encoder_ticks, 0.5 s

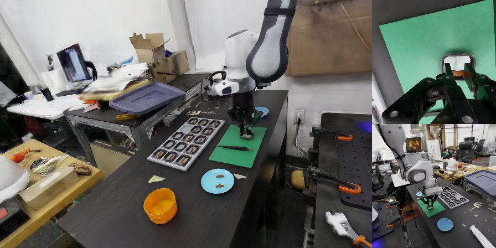R joints -35 21 18 -146 -25 165 -73, 428 -90 34, 0 0 -100, -98 21 0, 22. Camera 225 530 450, 54 -70 -47, -84 -50 -22
1646,2282,2256,381,1764,3926,1216,22

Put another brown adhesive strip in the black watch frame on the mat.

1648,2287,2251,381,1753,3930,1212,0
